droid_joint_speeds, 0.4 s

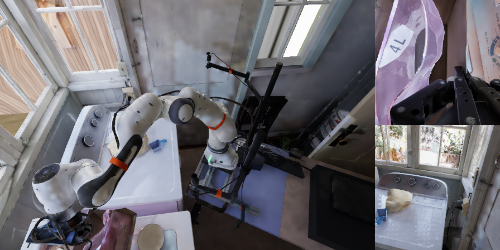R joints 38 42 39 -73 -14 121 138, 299 733 230, -12 30 -94, 92 39 0, 4. Camera -124 664 1041, 29 -58 -76, -90 -44 0

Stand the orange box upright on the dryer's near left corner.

[-0.60, -0.53, 0.18, -0.71, 0.43, 0.10, -0.50, 1.00]
